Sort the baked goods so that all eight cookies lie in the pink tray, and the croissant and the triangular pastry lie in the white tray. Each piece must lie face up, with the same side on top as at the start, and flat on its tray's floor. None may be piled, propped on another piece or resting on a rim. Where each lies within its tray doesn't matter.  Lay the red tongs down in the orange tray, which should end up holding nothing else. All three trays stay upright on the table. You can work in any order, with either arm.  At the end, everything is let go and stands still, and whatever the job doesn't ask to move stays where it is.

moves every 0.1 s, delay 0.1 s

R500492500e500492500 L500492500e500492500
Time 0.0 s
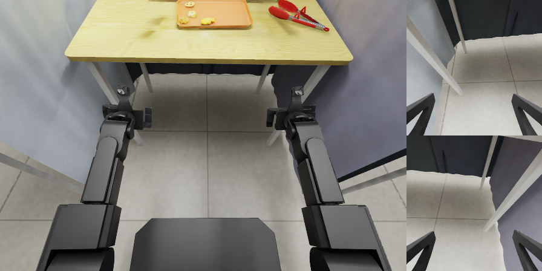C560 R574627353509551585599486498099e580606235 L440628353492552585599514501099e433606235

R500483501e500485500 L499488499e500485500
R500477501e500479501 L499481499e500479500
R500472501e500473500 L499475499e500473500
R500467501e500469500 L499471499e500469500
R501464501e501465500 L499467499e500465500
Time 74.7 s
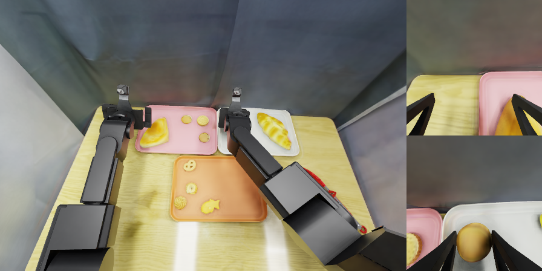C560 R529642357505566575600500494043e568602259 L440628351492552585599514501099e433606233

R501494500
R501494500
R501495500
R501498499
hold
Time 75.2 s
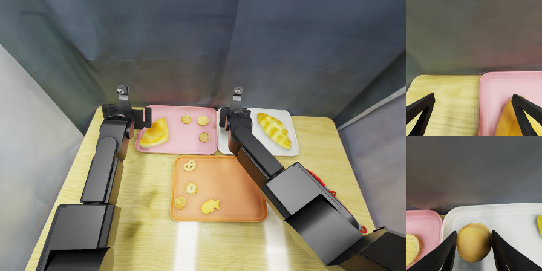C560 R530641357504565576600500494043e569602259 L440628351492552585599514501099e433606233

hold
hold
R500498501
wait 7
R500498501
hold
hold
R493499497
R486499494500498500500
R467499483500489501500
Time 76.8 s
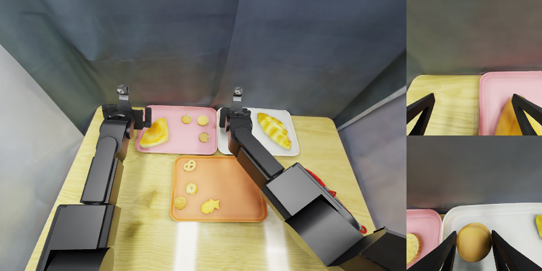C560 R529641357505564576600499495043e570602258 L440628351492552585599514501099e433606233

R454500473500483501500
R442502466499474501500
R440501468499468500500
R445499481500470500500
R448499492500472500500
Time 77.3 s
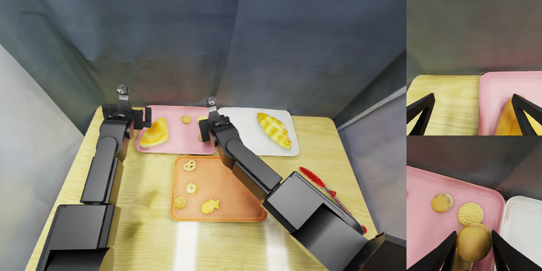C560 R501641343469565569591501541043e570602258 L440628351492552585599514501099e433606233

R456504503501480500500
R469515507500488499500
R483530499497495498500
R491531497497499499500
R499524500
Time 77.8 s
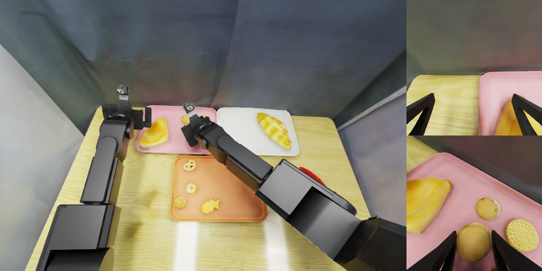C560 R487646343454563562580499560043e568599265 L440628351492552585599514501099e433606233

R502518500497501499500
R498509500
R496504501
R495502501
R496501501
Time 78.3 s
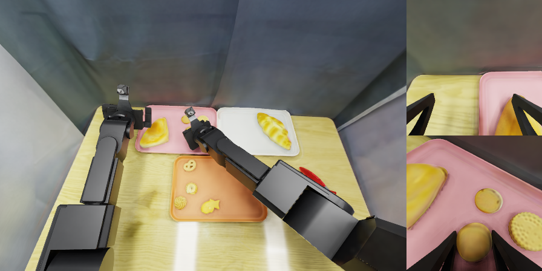C560 R488650343455564562580499560043e567599265 L440628351492552585599514501099e433606233

R496501501
R496501501
R498500502
R500499502
hold
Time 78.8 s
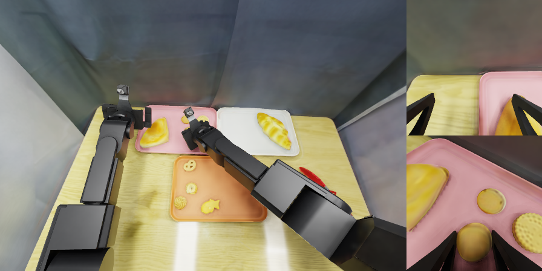C560 R487651343455565561580500559043e566599265 L440628351492552585599514501099e433606233

hold
hold
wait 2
R500499500500500500515
R500499500500500500515
R500492500500500500511 L506499497498502500500
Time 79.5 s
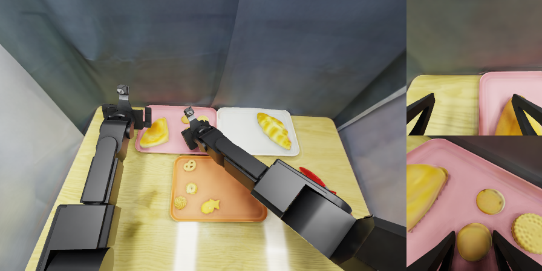C560 R487651343455565561580500559056e566599265 L440628351492552585599514501099e433606234

R499486500 L512499493496504500500
R501466500501502501500 L521497487488512501500
R504449501501504501500 L531497481479520501500
R525446496502508502509 L526493483479522502500
R549454490501512502509 L523489489480522502500
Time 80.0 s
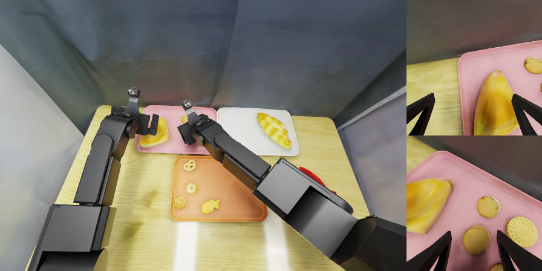C560 R489637343459567562584502554061e570599263 L450631342510576564596509474099e429605235

R569477481498515500511 L522495492485518502500
R572491478497517500507 L520505493489514502500
R572496478497519500510 L514514492492508500500
R572495479497520499507 L503515499497502501500
R573495479496520499510e523502458 L498507501
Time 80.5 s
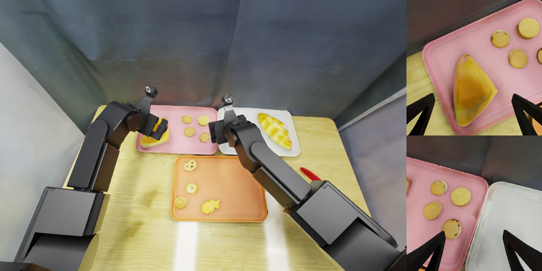C560 R524633335481573566597504524076e585601248 L459633339521586547588504453099e425602242

R573494480497521499507e521500460 L499503501
R574495480496522499510
R574495479496520498507
R574493481497518498510
R572495479497517498507
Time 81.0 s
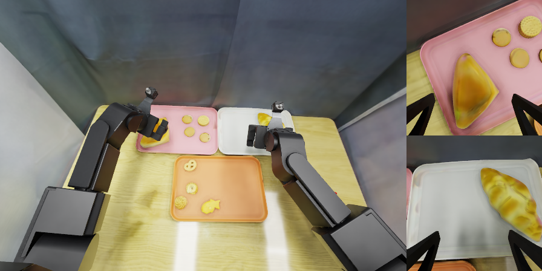C560 R560632327506579561599502487090e595600234 L459634338521586546588504453099e425602242

R565496481497514499508e521490472
R558496483498511499506 L499499501
R547496486499508499506
R539496487499505498500
R526496490
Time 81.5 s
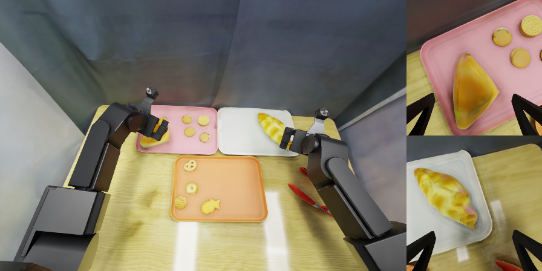C560 R586633321517582555595501469099e604596225 L459634339521586546588504453099e425602242

R517496492
R508497494
R505496495
R503497496
R503497495
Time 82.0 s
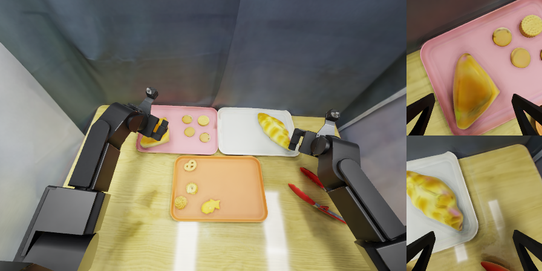C560 R589633320518582555595500468099e606595223 L459634339521586546588504453099e425602242

R503497495
R503497495
R502497497
R501497499
R500498500
hold
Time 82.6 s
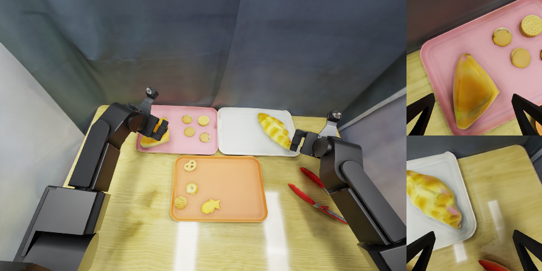C560 R590632319518581555595500468099e607594222 L459634339521586546588504453099e425602242

hold
L502505501
L503511502500501500500
L504523500
L503532499499501499500
L504533498
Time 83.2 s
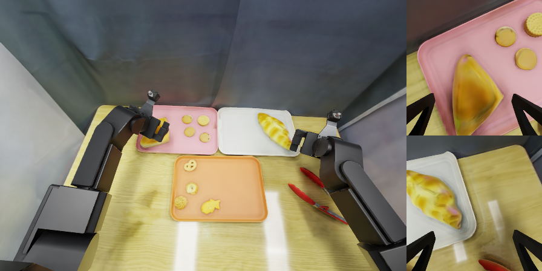C560 R590632319518581555595500468099e607594222 L459640340521585549588505452099e425602243

L504531496497500500500
L505523498
L508518499
L506512499
L503510497
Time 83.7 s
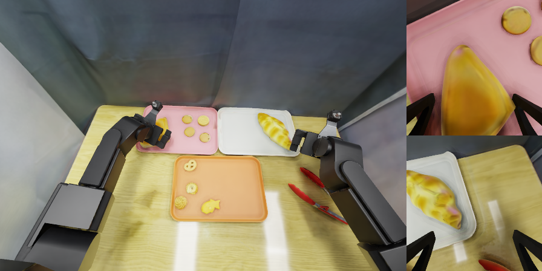C560 R590632319518581555595500468099e607594222 L459651340521586547588505452099e425602243

L501506497499500499495
L501504497499500500495
L502503497499500500492
L503503497499500500492
L503503497499500499492
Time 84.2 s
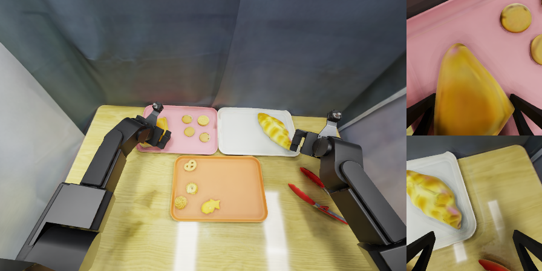C560 R590632319518581555595500468099e607594222 L460651340521585547587505452088e425602243

L502503497499500499492
L501503497499500500492
L501502498499500500495
L501501499499500499495
L501497499499500499506
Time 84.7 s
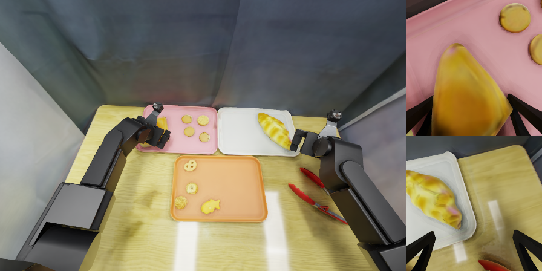C560 R590632319518581555595500468099e607594222 L460651340522585547587505451085e425602243

L500492499
L500480499
L501468501
L501466504503500499500
L501471505504500499500
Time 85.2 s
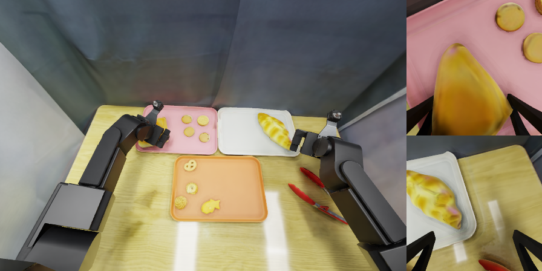C560 R590632319518581555595500468099e607594222 L460647338521588543587504451084e425602243

L500481504503500499500
L499487503503499498500
L499490503503499498500
L499491502
L499492501
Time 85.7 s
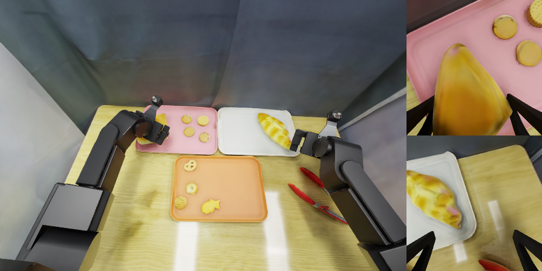C560 R590632319518581555595500468099e607594222 L460643339521587544587504451083e425602243

L499492501
L499494501501500499506
L499497500
L498498500
L498499500
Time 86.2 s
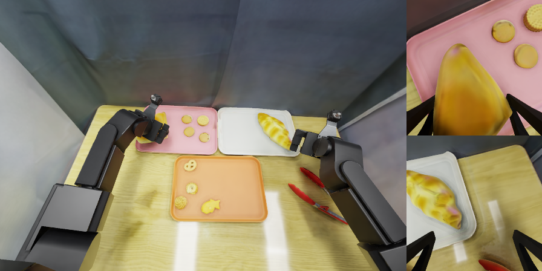C560 R590632319518581555595500468099e607594222 L460642339522586546587504451082e425602243

hold
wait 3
L506499500
L512499500
L532499499500503500500
L550499498500505500500
